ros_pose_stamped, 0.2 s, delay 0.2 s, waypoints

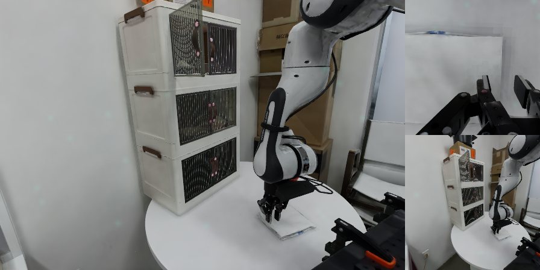R 470 3 59, -1 1 -100, 10 100 1, 35. Camera 22 510 586, 85 -44 -29, -48 -88 -5
pose: {position: {x: 0.4698, y: 0.0027, z: 0.0593}, orientation: {x: -0.049, y: -0.999, z: -0.003, w: 0.004}}
gripper: {position: 0.0345}

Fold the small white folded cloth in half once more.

pose: {position: {x: 0.4732, y: 0.0022, z: 0.0306}, orientation: {x: -0.051, y: -0.999, z: -0.001, w: 0.000}}
gripper: {position: 0.0000}
